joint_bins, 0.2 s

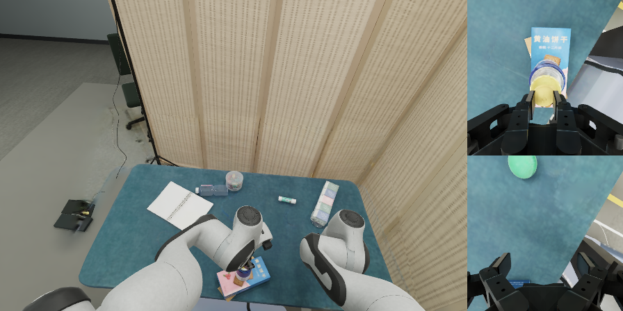R joints -5 -36 -13 -168 -11 133 12, 298 -336 195, 0 0 -100, -91 -42 0, 85. L joints -17 -23 -30 -153 -15 133 -17, 274 -36 216, 2 -1 -100, -89 -45 -1, 23. Camera -74 9 1126, 70 2 -71, 6 -100 3

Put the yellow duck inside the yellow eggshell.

128 128 128 128 128 128 128 255 128 128 128 128 128 128 128 0
